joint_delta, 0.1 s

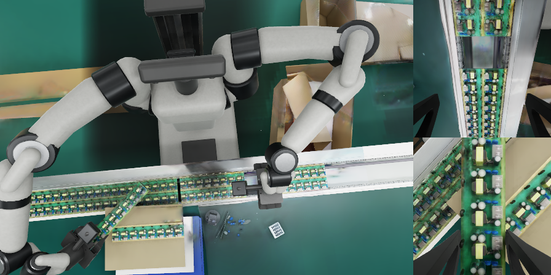R joints -89 53 -103 -50 46 -64 -95, 412 -326 113, -32 35 -88, 73 68 0, 46. L joints -113 79 -104 -134 18 40 -66, 312 209 116, 0 1 -100, -100 1 0, 89. Torso joints 394. Base. Camera 270 29 919, -16 2 -99, 9 100 0

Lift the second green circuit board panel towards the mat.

R500500500500500500500454 B500510500
